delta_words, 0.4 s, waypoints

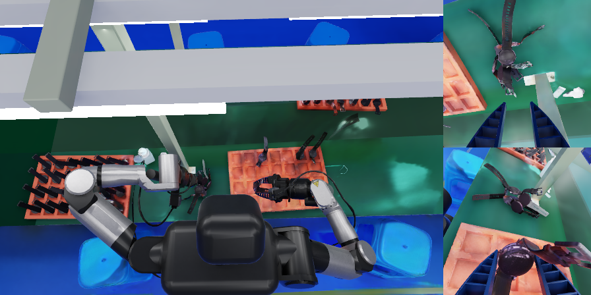R 154 1178 238, -84 52 12, -11 -40 91, 44. L -164 1121 258, 7 99 13, -99 5 16, 30. Camera 1344, -1 94 35, 100 1 0

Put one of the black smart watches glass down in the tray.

R right 96 down 21 near 10 tipaway 25 ccw 24 tipright 23 close 44 L left 88 down 23 away 7 tipnear 2 ccw 1 tipleft 1 open 1
